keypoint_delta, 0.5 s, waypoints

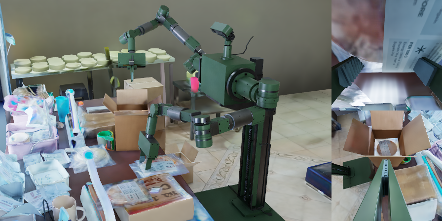R -186 551 2023, 5 77 -64, -100 0 -7, 0. L -99 847 1556, -17 98 -6, 36 0 -93, 78. Camera 868, 0 34 94, 100 0 0

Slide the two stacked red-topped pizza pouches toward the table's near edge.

R500500500500500500500500500 L526500506521500497485500490
